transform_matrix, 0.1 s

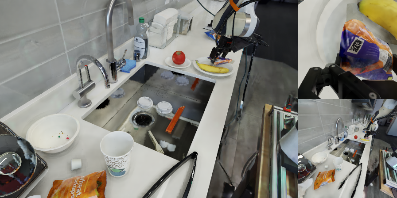R 388 -474 214, 13 -20 -97, 47 87 -12, 81. Camera 272 604 695, 35 -71 -61, -88 -48 6
matrix: -0.872 0.473 0.130 0.388 0.444 0.874 -0.200 -0.474 -0.208 -0.117 -0.971 0.214; gripper: 0.081

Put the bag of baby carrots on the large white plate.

matrix: -0.855 0.498 0.143 0.396 0.463 0.859 -0.218 -0.487 -0.232 -0.120 -0.965 0.206; gripper: 0.041
